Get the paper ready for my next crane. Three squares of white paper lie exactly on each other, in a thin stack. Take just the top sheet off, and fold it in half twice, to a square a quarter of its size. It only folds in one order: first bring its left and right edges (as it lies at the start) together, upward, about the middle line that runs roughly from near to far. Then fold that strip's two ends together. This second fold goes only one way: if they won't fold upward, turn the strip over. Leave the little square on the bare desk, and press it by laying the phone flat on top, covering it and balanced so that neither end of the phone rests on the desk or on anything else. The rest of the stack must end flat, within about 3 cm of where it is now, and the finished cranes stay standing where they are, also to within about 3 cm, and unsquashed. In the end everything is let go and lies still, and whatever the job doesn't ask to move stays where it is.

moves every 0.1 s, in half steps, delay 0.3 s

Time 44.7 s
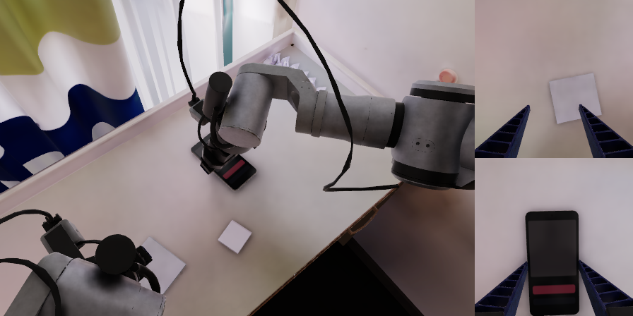C560 R490677352476594524570500571075e564593316 L447655281471591530571500570071e455581199

R503502500
R501502501
R501498501
R501494501
R503484500
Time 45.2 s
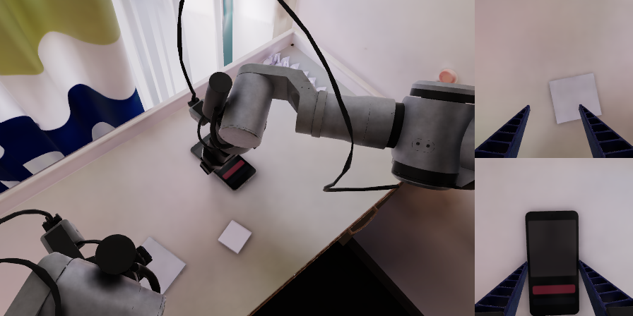C560 R490676352475594524570500571075e564593316 L447655281471591530571500570071e455581199

R499474501
R496468502
R496462502
R494466503e508482521
R493472502e505482518
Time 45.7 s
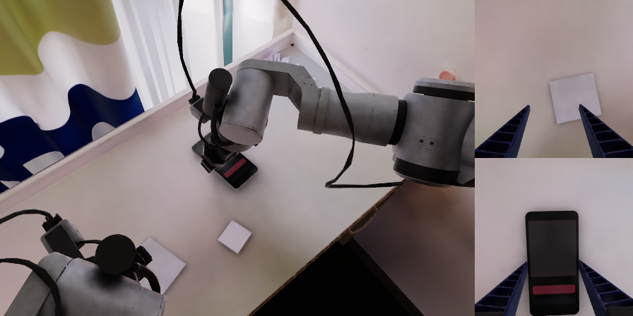C560 R491674352476594524570500571075e565592317 L447655281471591530571500570071e455581199

R497484506
R496492502
R497496500
R499496501
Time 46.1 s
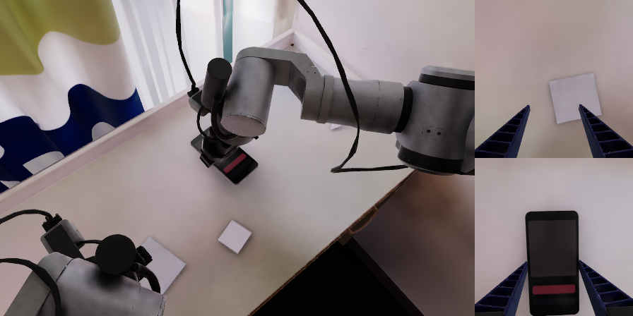C560 R491669352476594524571500571075e566590320 L447655281471591530571500570071e455581199

R499496501
R499496501
hold
hold
R508494486500494500490
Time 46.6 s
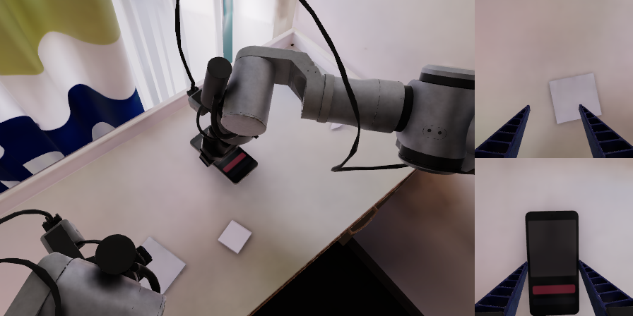C560 R491668352476594524570500571075e567591320 L447655281471591530571500570071e455581199

R516488471500488500490
R527494451500488500490
R534496438500488500490
R528500447500488500490
R528500450501490501490
R532502445501492501490
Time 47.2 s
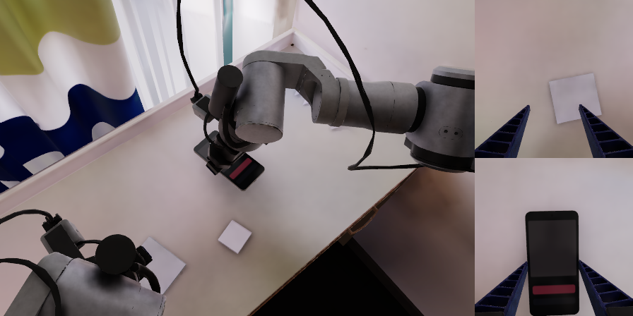C560 R494666347475594523567500575075e572593322 L447655281471591530571500570071e455581199

R532504445500490500490
R517502467500494500490
R515504476500496500490
R516506474500494500490
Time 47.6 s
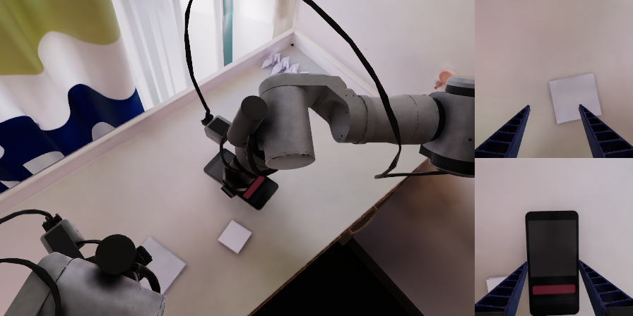C560 R501666334473594521560500580075e581598323 L447655281471591530571500570071e455581199

R516508474
R514506480
R512504484500498500490
R510504487
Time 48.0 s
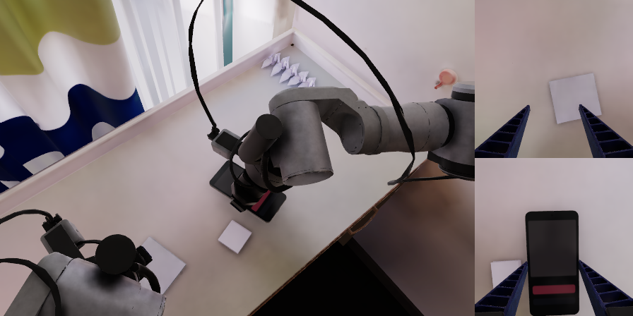C560 R505667328472594519557500582075e585601323 L447655281471591530571500570071e455581199

R507504490500496500490
R508504488
R508504488
R507502490
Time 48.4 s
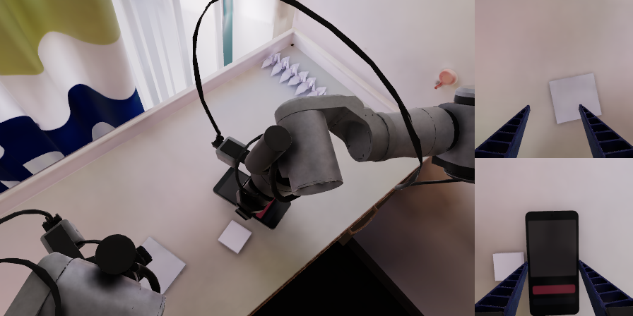C560 R506668325472594519556500583075e586602323 L447655281471591530571500570071e455581199

R504502496
hold
hold
hold
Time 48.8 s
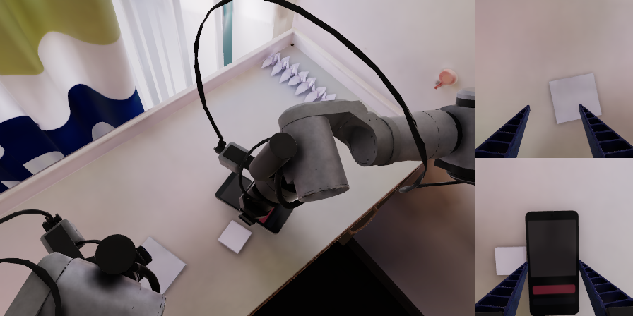C560 R508668323471594518555500583075e588603322 L447655281471591530571500570071e455581199

R493500487
R484500474
R469502454
R468504453
R473502458
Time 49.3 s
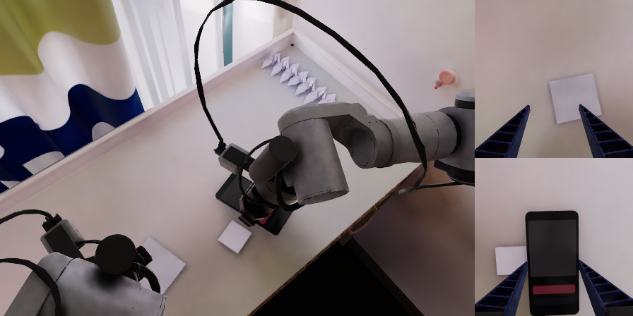C560 R507668321472594519555500583075e587603321 L447655281471591530571500570071e455581199

R482510472
R484516479
R487516479
R488512483e483492500
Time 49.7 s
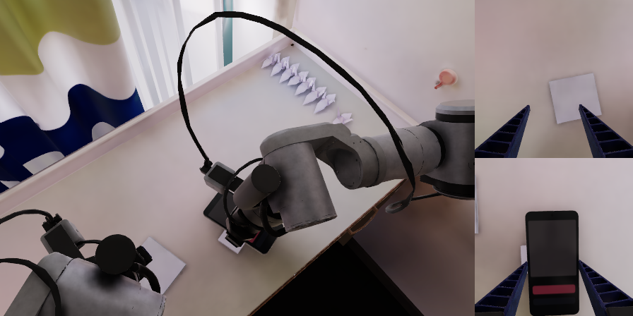C560 R502669312471594518555500583075e580604317 L447655281471591530571500570071e455581199

R490510488e486488503
R493508493
R494508492
R493506490
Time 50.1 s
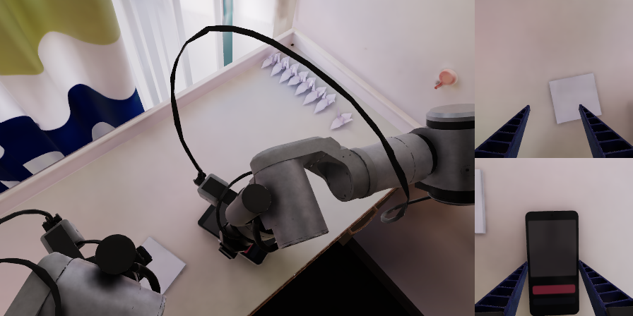C560 R499672308471594518555501583075e577604315 L447655281471591530571500570071e455581199

R496508496
R497512500
R500508500e496490507
R501504499e495490509
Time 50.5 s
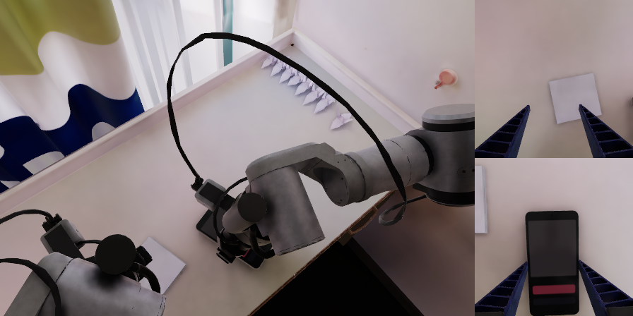C560 R498674307472594519555500583075e576604315 L447655281471591530571500570071e455581199

hold
hold
hold
R501502499501498499514
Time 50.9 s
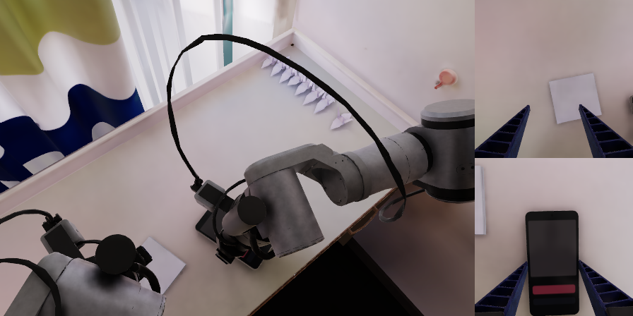C560 R498675307471594519555500583075e576603316 L447655281471591530571500570071e455581199

R500502500501498499512
R500498500500500500518
R499494499500500500510
R501474501500500500508
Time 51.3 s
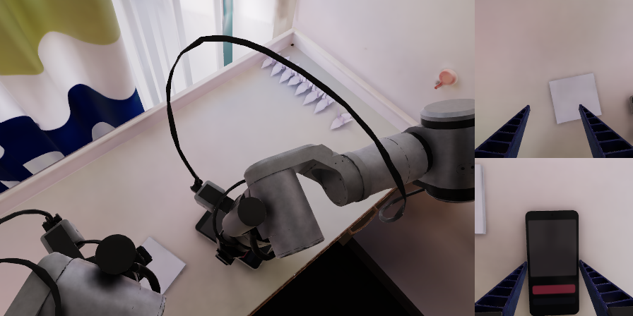C560 R498675307471594519555500584082e575603316 L447655281471591530571500570071e455581199

R503456506
R513436527500500503505e511470538
R525424543e524462550
R530414556
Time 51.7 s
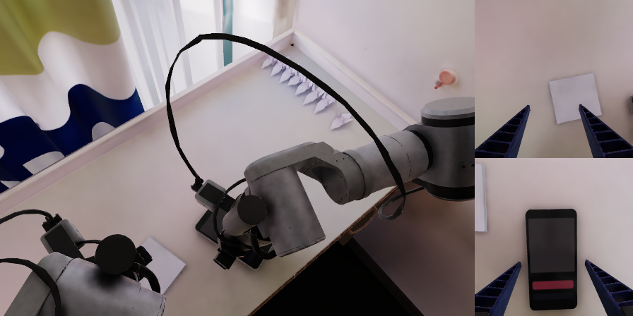C560 R499672307472594519555499584097e576601317 L447655281471591530571500570071e455581199

R528412549
R516446529
R500482508
hold
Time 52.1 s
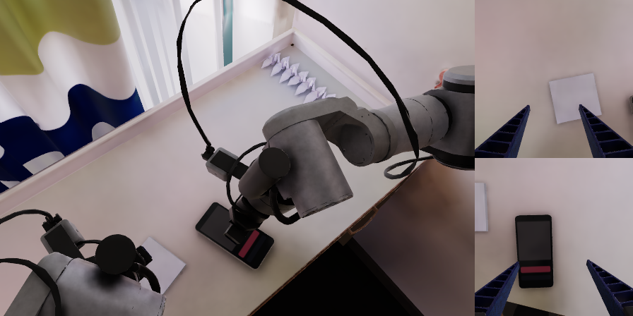C560 R504659314472594518555500583101e580596325 L447655281471591530571500570071e455581199

hold
hold
hold
hold
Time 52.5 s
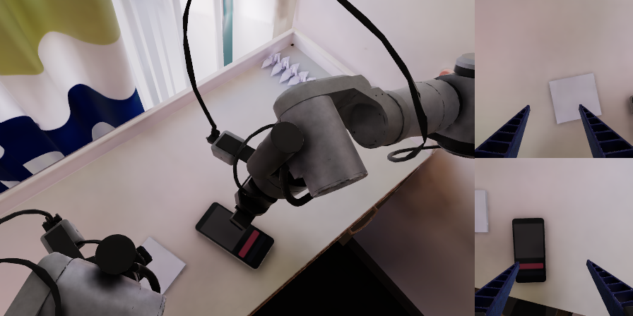C560 R506652318471594519555500583101e582593328 L447655281471591530571500570071e455581199

hold
hold
hold
hold
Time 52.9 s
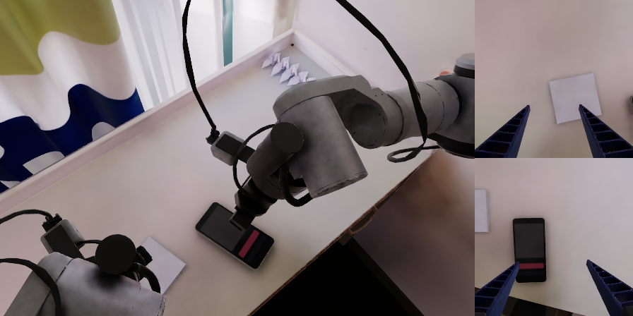C560 R506652318471594519555500584101e582593328 L447655281471591530571500570071e455581199

hold
hold
hold
hold
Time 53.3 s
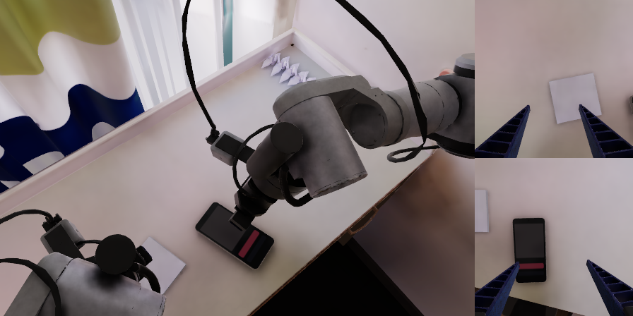C560 R506652318471594519555500584101e582593328 L447655281471591530571500570071e455581199

done
